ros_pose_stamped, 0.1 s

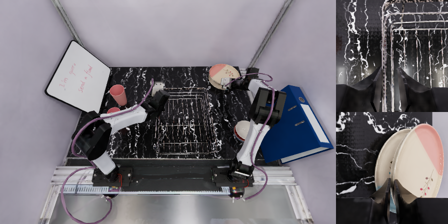R 553 -358 62, 56 59 -59, 77 -9 64, 8. L 371 80 108, 80 1 -60, 0 -100 -1, 24. Camera -120 11 854, 51 1 -86, 0 -100 -1
right_pose: {position: {x: 0.5533, y: -0.3584, z: 0.0617}, orientation: {x: 0.582, y: 0.675, z: 0.454, w: 0.021}}
right_gripper: {position: 0.0075}
left_pose: {position: {x: 0.3706, y: 0.0804, z: 0.1076}, orientation: {x: -0.895, y: 0.002, z: -0.447, w: 0.006}}
left_gripper: {position: 0.0244}

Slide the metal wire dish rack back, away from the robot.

right_pose: {position: {x: 0.5472, y: -0.3589, z: 0.0324}, orientation: {x: 0.594, y: 0.672, z: 0.443, w: 0.009}}
right_gripper: {position: 0.0000}
left_pose: {position: {x: 0.3792, y: 0.0843, z: 0.1141}, orientation: {x: -0.889, y: -0.008, z: -0.458, w: 0.006}}
left_gripper: {position: 0.0000}
